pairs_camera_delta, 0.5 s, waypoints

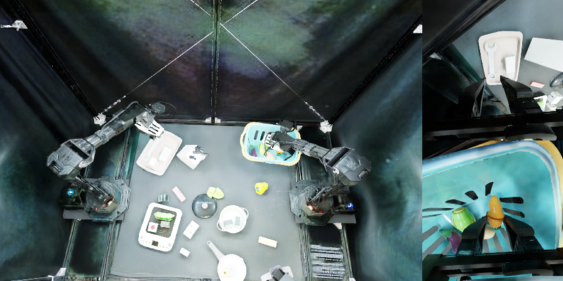R 331 47 1296, 27 24 93, 87 36 -35, 33. L -283 -19 1231, -1 40 91, 87 46 -19, 32. Camera 1248, 1 -41 -91

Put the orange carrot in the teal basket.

R: position x=-2 y=+11 z=+19 rotation rx=+0.0 ry=-0.3 rz=-0.7 grip=-5 | L: position x=+0 y=+0 z=+0 rotation rx=+0.1 ry=+0.0 rz=-0.1 grip=-1
